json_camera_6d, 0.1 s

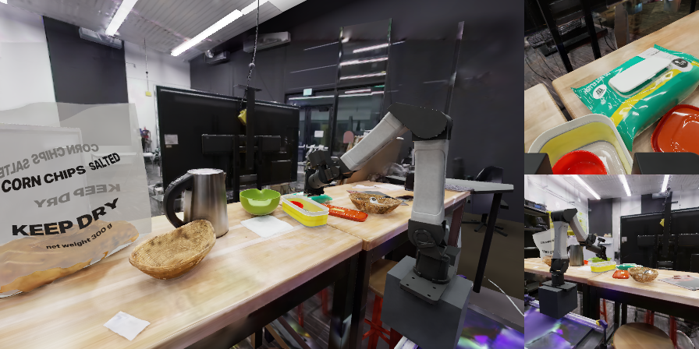R 192 89 866, -11 22 97, 98 19 7, 16. Camera 327, 3 -99 -17
{"arm": {"position": [0.192, 0.089, 0.866], "rotation": [0.167, -0.958, 0.233, 0.980, 0.188, 0.070], "gripper": 0.016}}

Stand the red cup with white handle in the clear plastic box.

{"arm": {"position": [0.192, 0.089, 0.826], "rotation": [-0.078, -0.891, 0.447, 0.965, 0.045, 0.257], "gripper": 0.016}}
